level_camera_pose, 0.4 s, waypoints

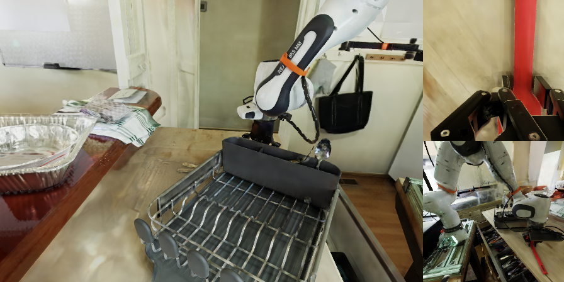R 182 443 751, 0 100 0, 79 0 -61, 31. Camera 456, 2 44 90, 100 -4 0
R546611438500600500579500439031

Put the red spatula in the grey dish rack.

R555598440501600500580500440000
